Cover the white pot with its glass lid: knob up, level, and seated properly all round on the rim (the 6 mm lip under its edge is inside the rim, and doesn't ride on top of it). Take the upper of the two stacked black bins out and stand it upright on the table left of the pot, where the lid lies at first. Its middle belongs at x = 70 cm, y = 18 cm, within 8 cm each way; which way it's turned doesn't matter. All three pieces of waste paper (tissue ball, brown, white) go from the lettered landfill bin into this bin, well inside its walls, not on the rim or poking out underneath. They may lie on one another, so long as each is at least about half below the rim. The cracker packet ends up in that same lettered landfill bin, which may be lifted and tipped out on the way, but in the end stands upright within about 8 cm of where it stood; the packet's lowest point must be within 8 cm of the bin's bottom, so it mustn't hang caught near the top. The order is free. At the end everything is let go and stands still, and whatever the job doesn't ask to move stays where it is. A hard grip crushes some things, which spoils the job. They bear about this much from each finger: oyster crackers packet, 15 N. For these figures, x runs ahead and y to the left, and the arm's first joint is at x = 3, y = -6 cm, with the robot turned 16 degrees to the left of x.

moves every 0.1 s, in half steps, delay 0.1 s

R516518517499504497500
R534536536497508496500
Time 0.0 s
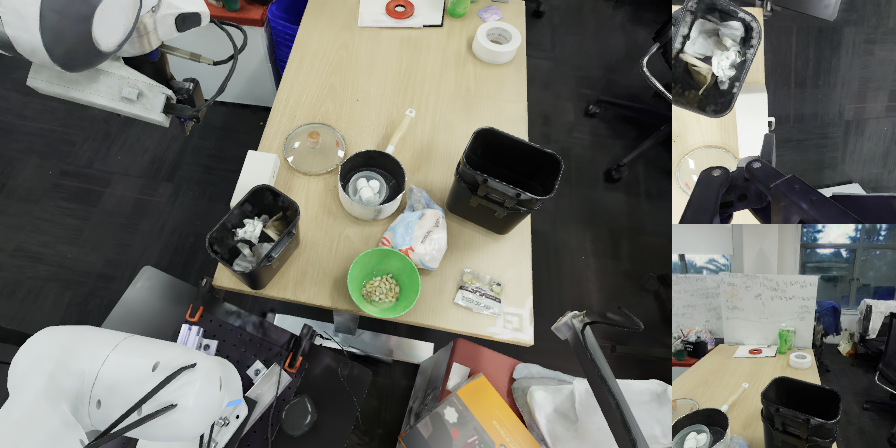C564 R427617351478597507405477519089e417556230

R549550550498512495500
R561560558496516494500
R568562562495518493500
R567562564495518491500
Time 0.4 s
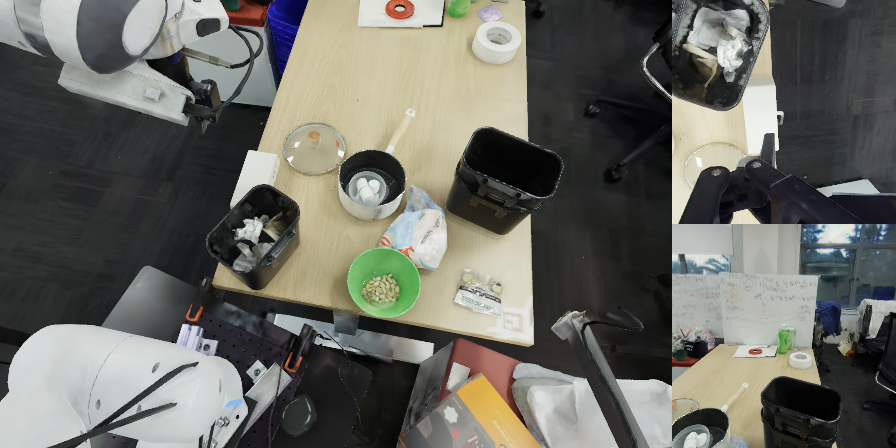C564 R432623358480598507405478524089e418554236

R555544551495514491500
R553542550495514491500
R558540555495516491500
R563544562497518492500
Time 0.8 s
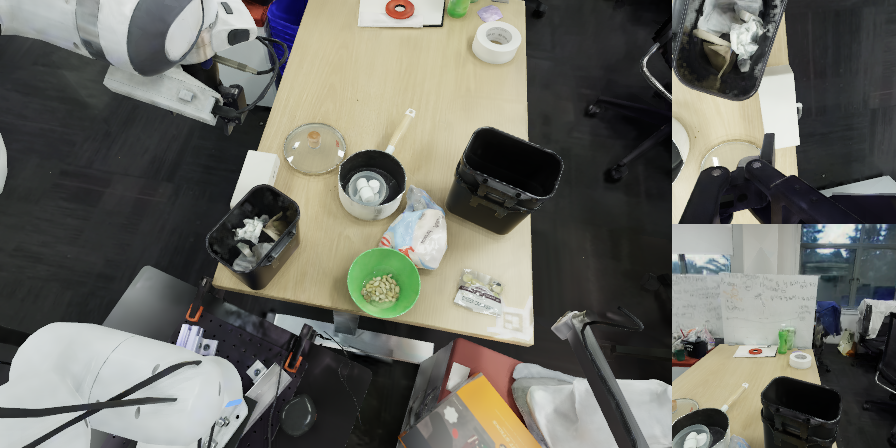C564 R439632365482598506406481530089e420551245

R554534553497516492500
R555538556495516491500
R558540559495516491500
R564546564495516491500
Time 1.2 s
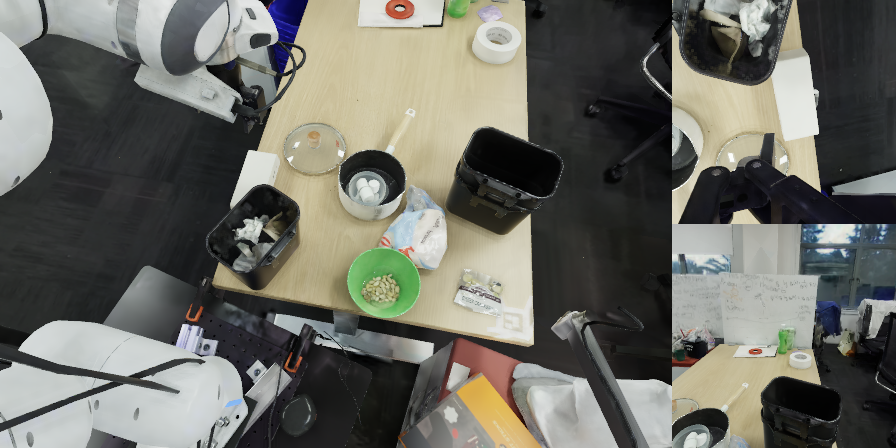C564 R445638370485599506408484536089e422549253

R553538555497514492500
R557540557495514491500
R558542559495516491500
R564546564495518491500
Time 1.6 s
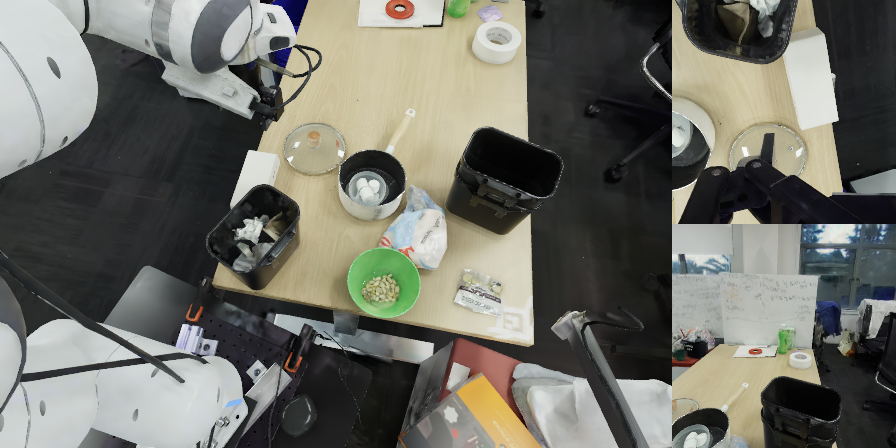C564 R452645377488599505410487541089e424549263

R553538555497514492500
R556542558497514492500
R560544560495516491500
R564548564495518491500
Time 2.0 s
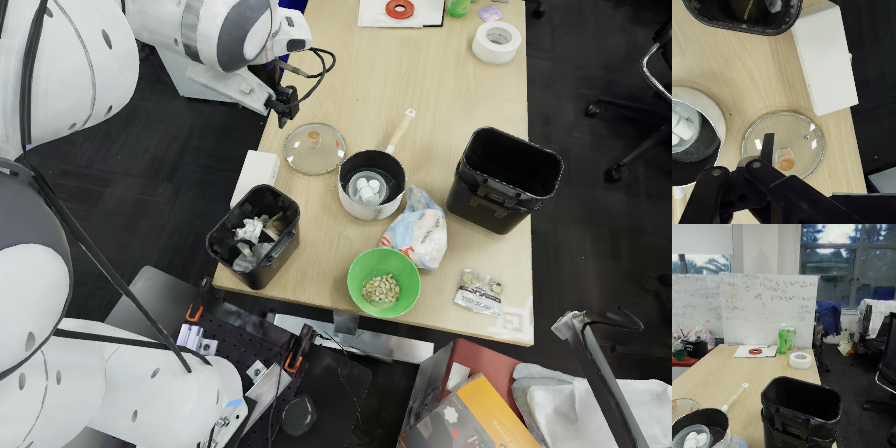C564 R459653385491599505413490548089e428549274

R555540556496514494500
R558542559496514494500
R562544561495516491500
R568548566496516489500
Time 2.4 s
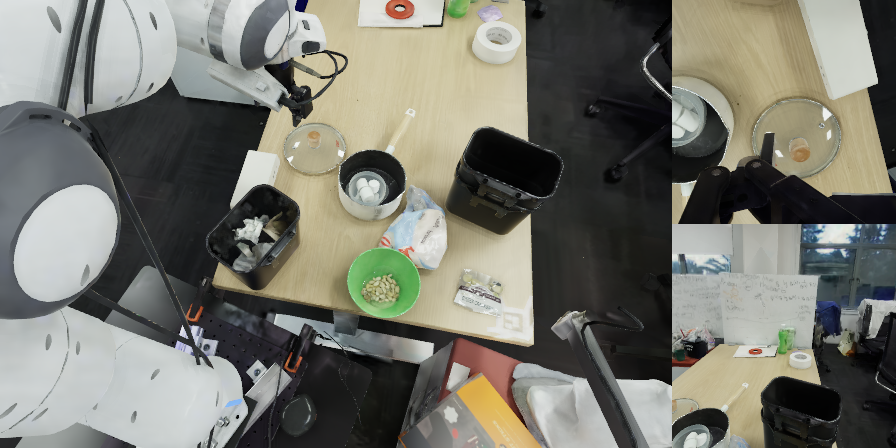C564 R466660392493600503416493553089e432552284

R557540557497514492500
R557542557497514492500
R554538553497514492500
R553534550497514492500
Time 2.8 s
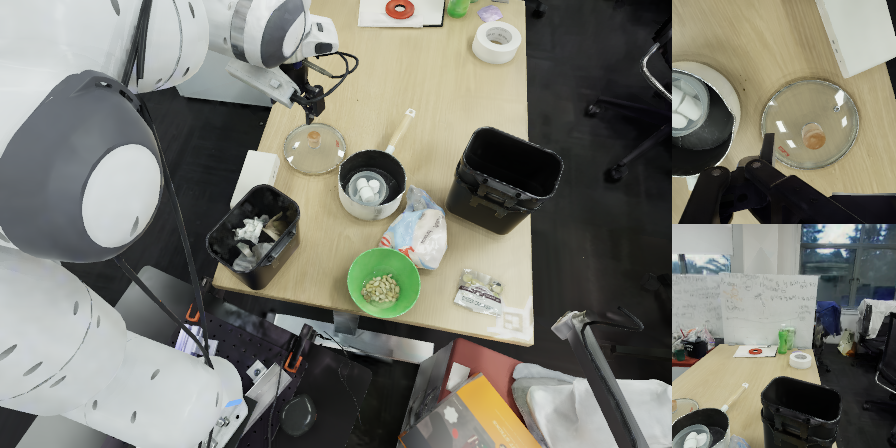C564 R472666399496600502419496558089e436555294

R549532546497512492500
R543524539499510493500
R539520534499508493500
R534514530498508495500
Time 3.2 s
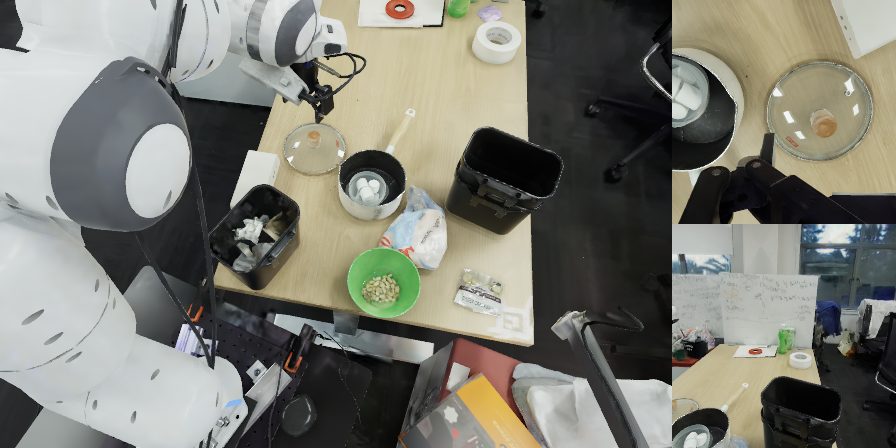C564 R477671404498600501421498562089e438558300

R530510526498508495500
R529510523498506495500
R527510518498506495500
R527510518498506495500
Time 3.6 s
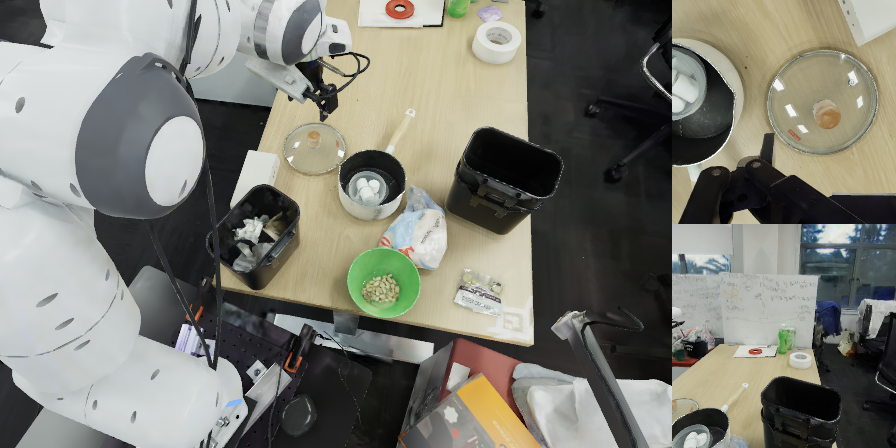C564 R479674407498600501423498564089e440561304

R527508518498506495500
R523504513498506495500
R520502510500504496500
R517500506500504496500
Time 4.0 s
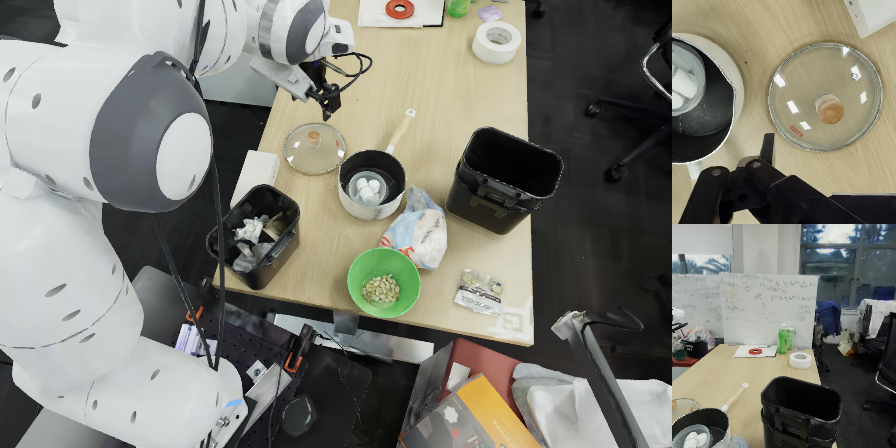C564 R481675409499600500424499565089e441562306

R515498505
R515496505
R515496505
R513498504
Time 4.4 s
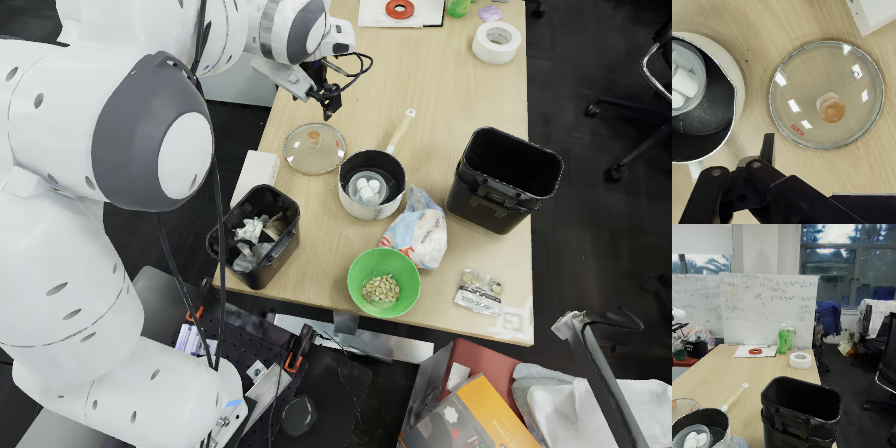C564 R481675409499600500424499565089e441562307

R507500503
R504502502
hold
hold
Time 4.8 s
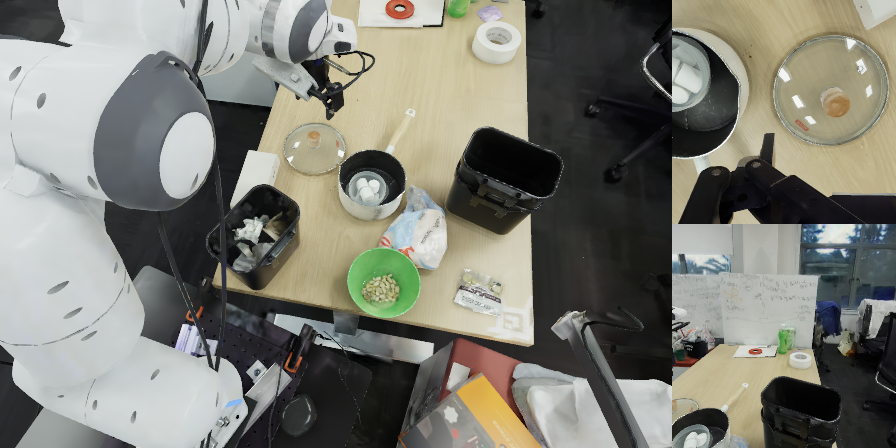C564 R483675410501600500425501566089e441563307

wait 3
R496528509500500500491
R493556519500500500491
R492578525500500500492
R492594530498500499487
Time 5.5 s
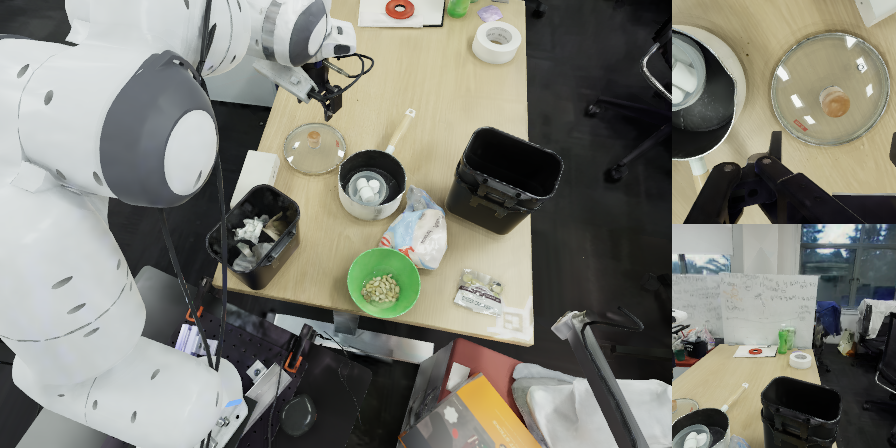C564 R483679411501600501425500566080e442564309

R493598532497500501486
R494596535500500500486
R497572530500500500494
R499572526
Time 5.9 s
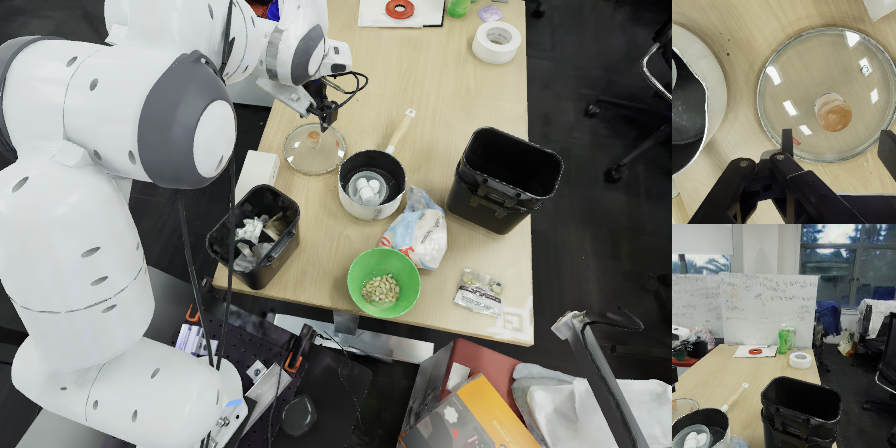C564 R481693414501600500425501566066e443570316

R498576521
R499580515
R499586511
R498572508
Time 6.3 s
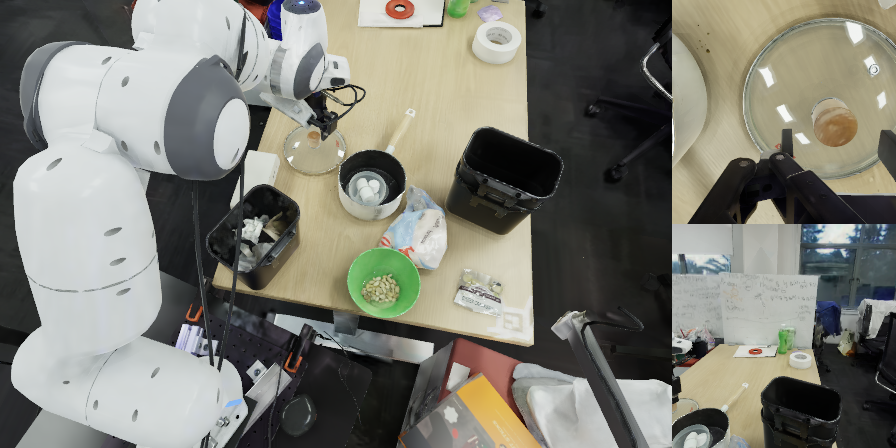C564 R481703417502600500424501566066e445576322

R499554506
R499528506501502503460
R497510505501502503460
R497498505501502503460
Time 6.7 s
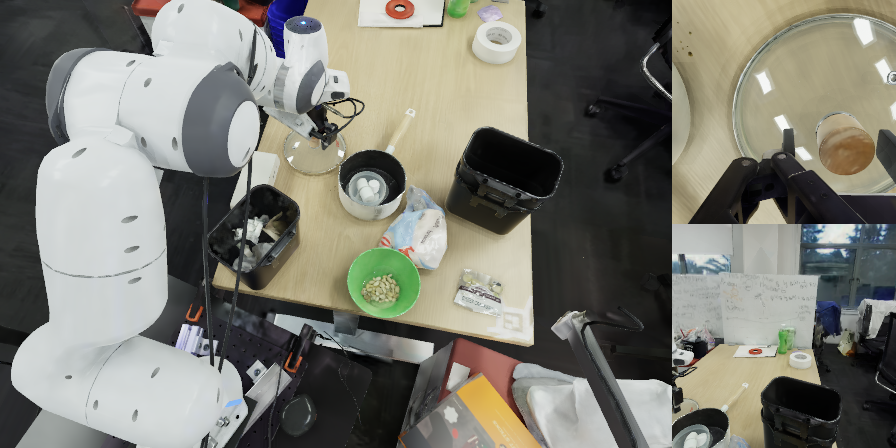C564 R481713417502600499424502565059e446581326

R496496503501502503460
R497496501501502503460
R496498500501502503464
R496498500501502503464
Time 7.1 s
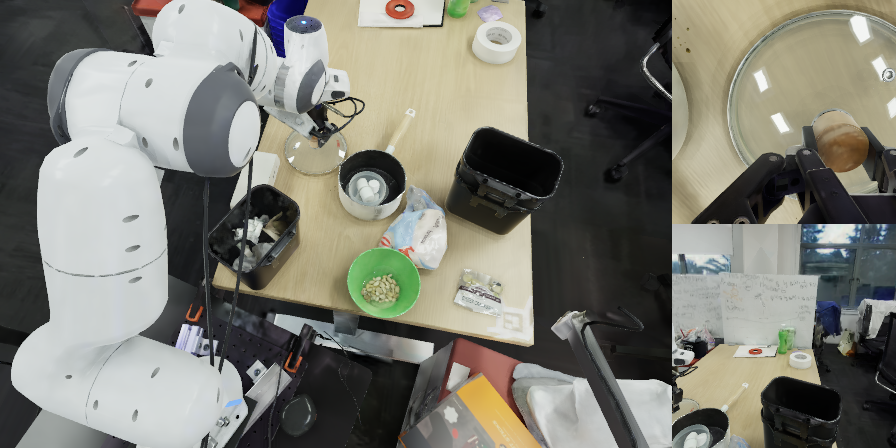C564 R482713418502600500424502565036e446581326

R496498500501502503464
R496498500
R496498500
R496498498
R496498498
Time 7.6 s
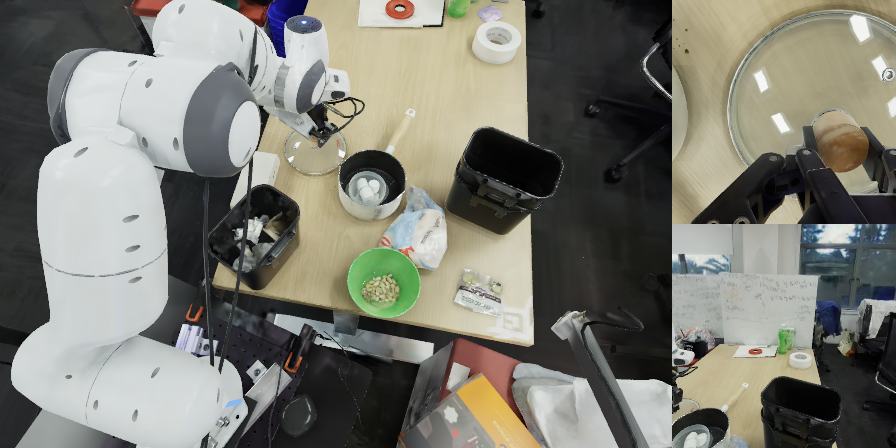C564 R481713418502600500425501566036e446581326

R496460498
R496420498
R497376496
R497342492
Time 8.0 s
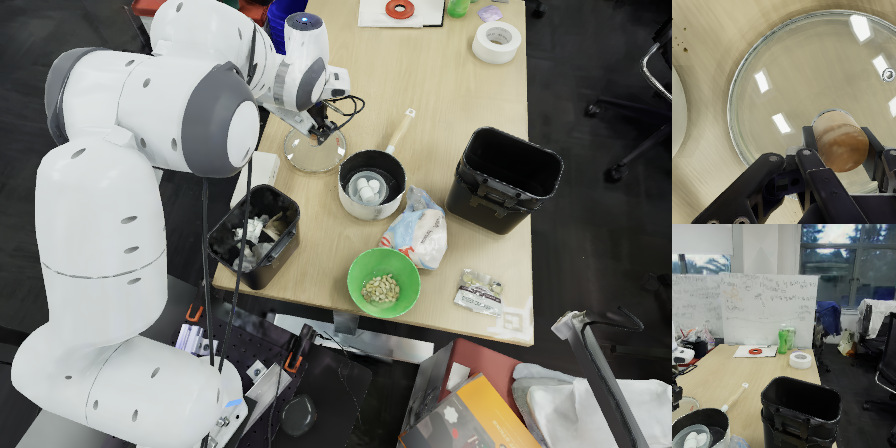C564 R481710419501600501425500567036e446580325

R514340471
R531354450
R551406427
R563452411
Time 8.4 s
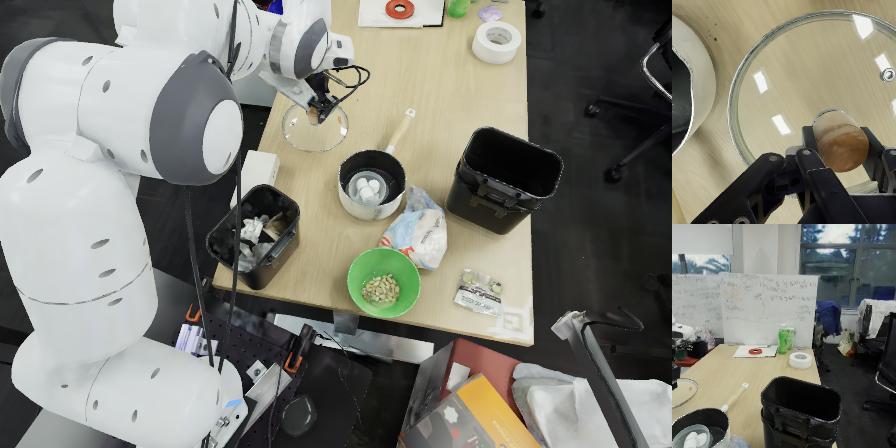C564 R484689418501600502426499567036e444571317

R568486402496494500490
R544498423496494500490
R543496430498494499490
R544490432
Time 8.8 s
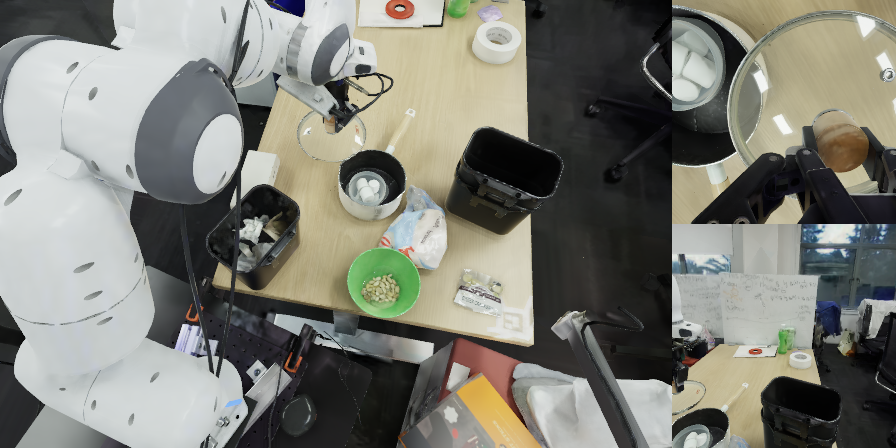C564 R493687407500600499426501568036e446567311

R554488426503494499490
R542486440
R547484436
R550486433504494497490
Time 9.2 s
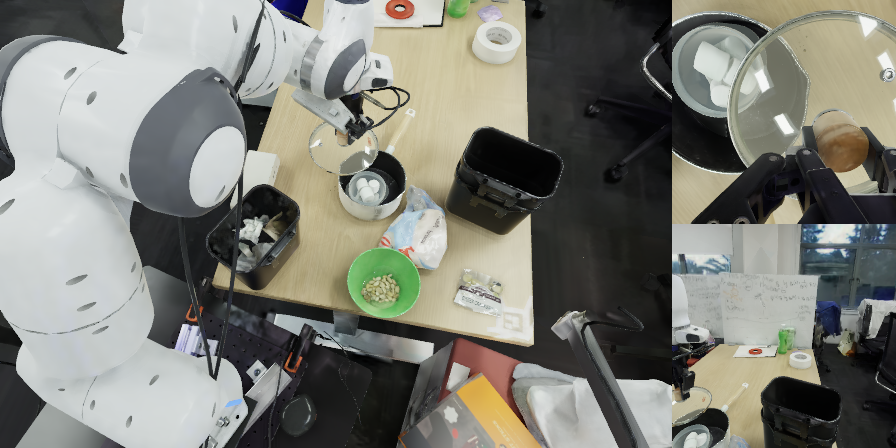C564 R501687399500600499426501568036e448566308

R554486430502494496490
R544486441
R539488448
R532490453503494499490
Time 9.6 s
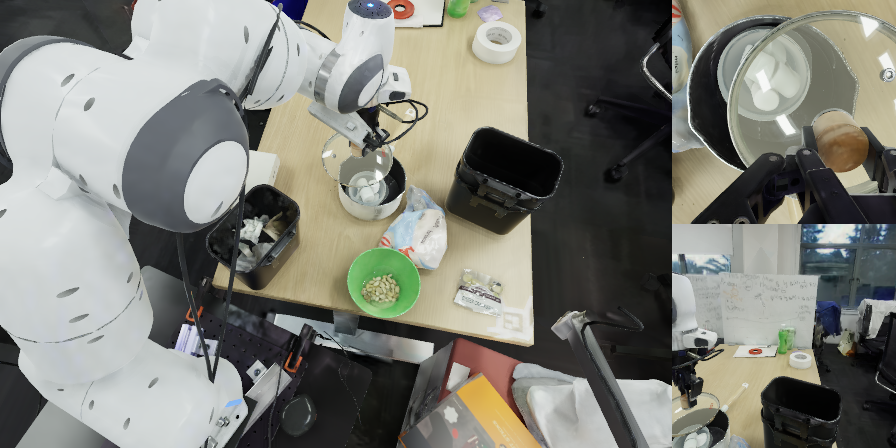C564 R508688391500600499426501568036e449564306

R530492457503494499490
R528492460504496497490
R524490465504496497490
R516488472504494497490
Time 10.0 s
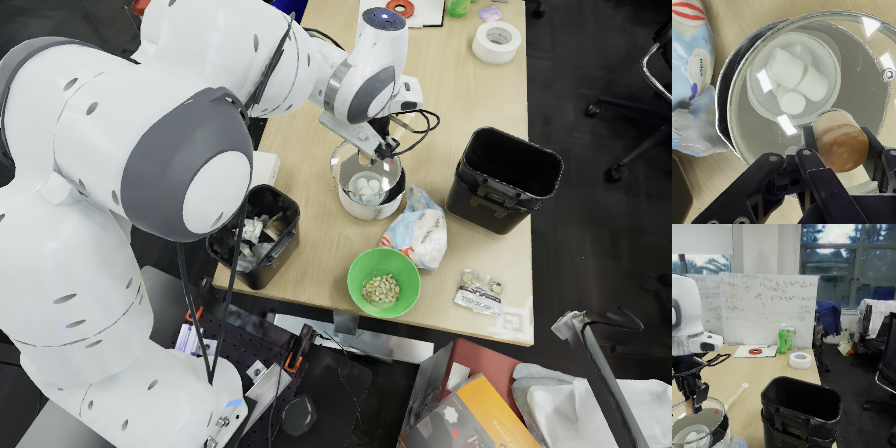C564 R513689386500600499426501568036e451564304

R510492478504494497490
R509494482504494497490
R509498482
R509500482
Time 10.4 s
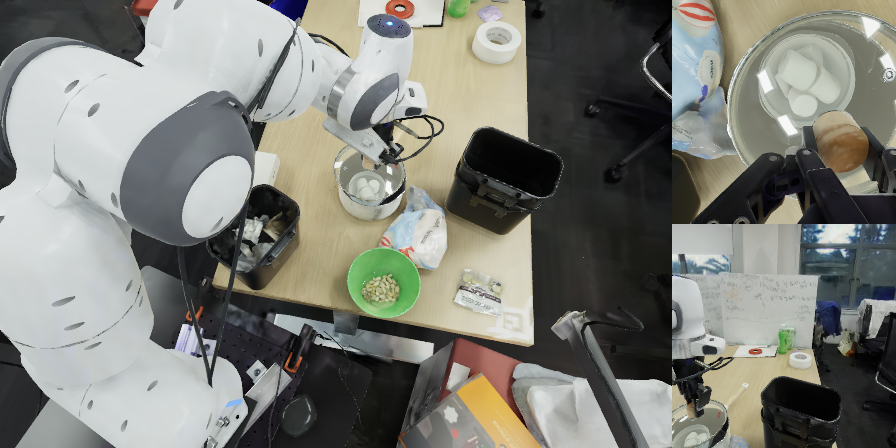C564 R515690383500600499426501567036e451564303

R511502481
R510498485
R510496489
R508492493
